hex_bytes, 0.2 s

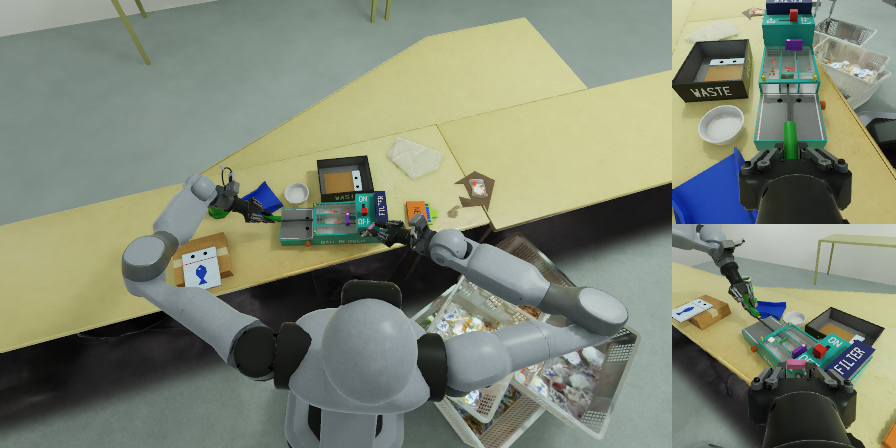R 118 1050 537, -62 58 52, 65 1 76, 30. L -236 1162 628, 68 74 2, 5 -2 -100, 20. Camera 1249, 0 89 46, 100 0 0

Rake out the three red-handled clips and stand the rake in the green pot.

800800800800800800FFF9808089787F780480AFFF
